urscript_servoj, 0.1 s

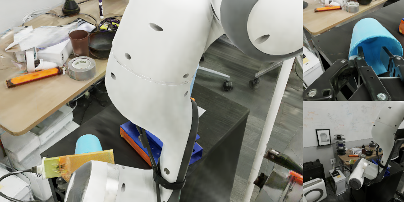R joints 33 49 7 -113 -93 109 -21, 558 190 37, 68 -63 -37, -68 -74 1, 33. Camera 87 566 735, 46 -60 -65, -80 -60 0
servoj([0.5763, 0.8479, 0.1243, -1.9782, -1.6270, 1.9004, -0.3699])
rq_move(158)

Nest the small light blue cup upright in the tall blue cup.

servoj([0.5759, 0.8395, 0.1247, -1.9884, -1.6275, 1.9011, -0.3656])
rq_move(64)
